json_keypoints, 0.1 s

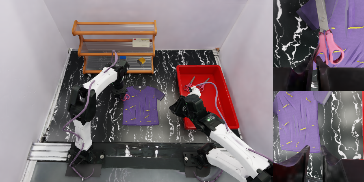R 236 -150 142, 72 31 -62, -4 -88 -48, 20. L 332 144 74, 10 2 -100, 25 -97 1, 6. Camera -142 32 947, 51 2 -86, 2 -100 -1
{"right": {"points": [150.0, -187.1, 217.3, 237.3, -132.7, 152.1, 235.6, -168.1, 132.8]}, "left": {"points": [320.7, 141.8, 193.7, 335.7, 131.3, 74.4, 329.0, 156.9, 74.2]}}

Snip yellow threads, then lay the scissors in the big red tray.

{"right": {"points": [146.3, -163.7, 212.8, 234.2, -108.1, 149.6, 233.2, -143.4, 130.0]}, "left": {"points": [297.4, 108.7, 211.3, 317.0, 92.8, 93.6, 315.0, 112.7, 92.3]}}
